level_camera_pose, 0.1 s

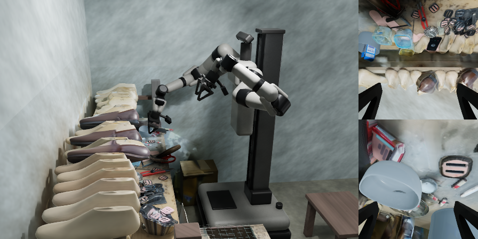R -181 777 1982, -35 91 24, 9 28 -96, 89. L 91 452 1574, -57 82 -2, 7 2 -100, 89. Camera 859, 0 34 94, 100 0 0
R455694746465591524509528404089 L523613644443582498507502400089

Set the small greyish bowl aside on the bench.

R453693745463589525510531405089
